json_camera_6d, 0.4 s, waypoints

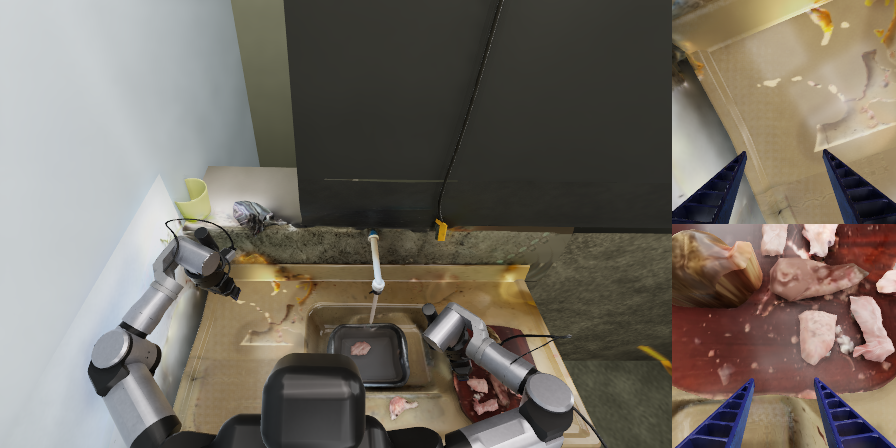R 401 450 1046, 46 63 63, -4 72 -69, 57. L -361 232 1092, 5 51 86, 95 25 -20, 76. Camera 1123, 2 -69 -72
{"right": {"position": [0.401, 0.450, 1.046], "rotation": [0.887, -0.292, -0.358, -0.042, 0.720, -0.692], "gripper": 0.057}, "left": {"position": [-0.361, 0.232, 1.092], "rotation": [0.319, -0.822, 0.471, 0.946, 0.249, -0.205], "gripper": 0.076}}

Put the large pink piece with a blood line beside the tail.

{"right": {"position": [0.258, 0.427, 1.084], "rotation": [0.868, -0.339, -0.362, -0.007, 0.721, -0.692], "gripper": 0.059}, "left": {"position": [-0.361, 0.232, 1.092], "rotation": [0.320, -0.822, 0.471, 0.946, 0.250, -0.206], "gripper": 0.076}}
